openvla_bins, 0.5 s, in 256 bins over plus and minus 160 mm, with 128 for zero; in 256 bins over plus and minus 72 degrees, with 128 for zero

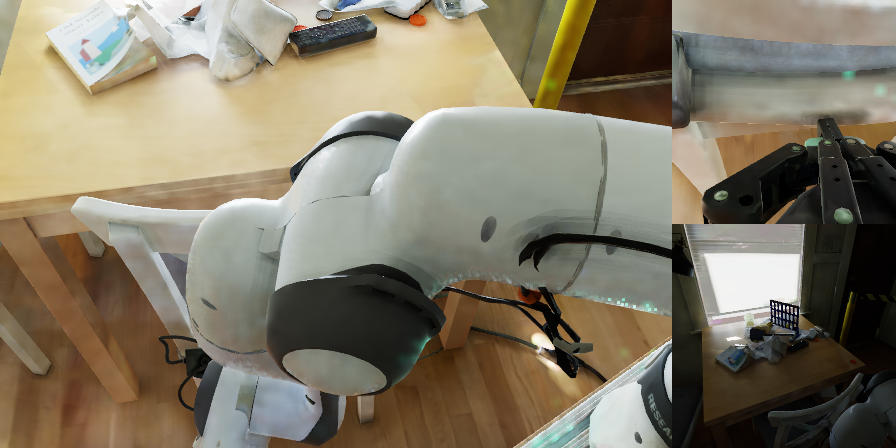R -131 233 1032, 0 -23 97, 99 -12 -3, 0. Camera 651, 0 -63 -77

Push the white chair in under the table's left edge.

125 102 134 127 127 128 0
